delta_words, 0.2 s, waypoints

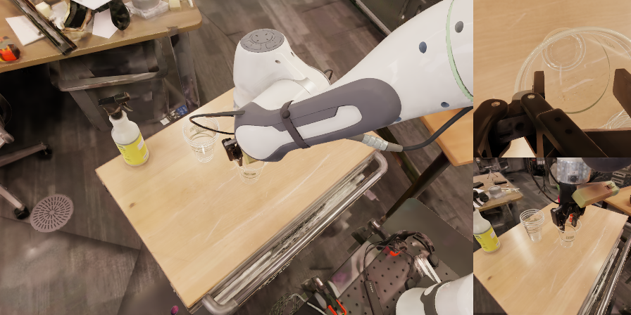R 37 666 422, 0 100 -1, -92 0 -39, 56. Camera 768, 0 84 54, 100 0 0

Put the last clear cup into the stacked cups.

R left 5 up 83 away 1 tipaway 0 open 1
